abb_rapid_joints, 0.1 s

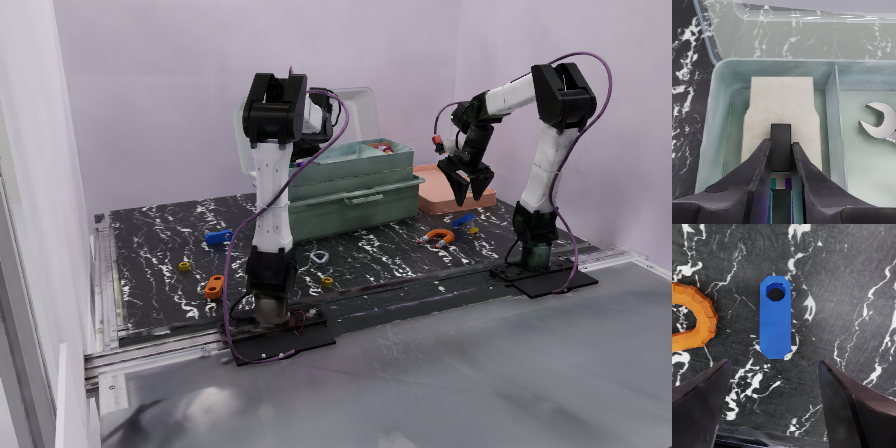R joints 0 78 55 -48 -5 -14, 265 -300 93, 33 8 -94, 26 -97 1, 61. L joints -34 97 71 3 -38 -17, 453 111 204, 94 10 -32, 11 -99 2, 14. Camera -919 553 583, 86 -35 -37, -38 -93 0
T_ROB_R: MoveAbsJ [0.0,78.3,55.2,-47.5,-5.0,-14.0], vmax, fine, tool0;
T_ROB_R: g_MoveTo 61.3;
T_ROB_L: MoveAbsJ [-34.4,97.4,70.7,2.8,-38.1,-16.8], vmax, fine, tool0;
T_ROB_L: g_MoveTo 13.8;

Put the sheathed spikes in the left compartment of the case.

T_ROB_R: g_MoveTo 62.0;
T_ROB_L: MoveAbsJ [-34.4,97.4,69.9,3.2,-37.6,-16.2], vmax, fine, tool0;
T_ROB_L: g_MoveTo 0.0;
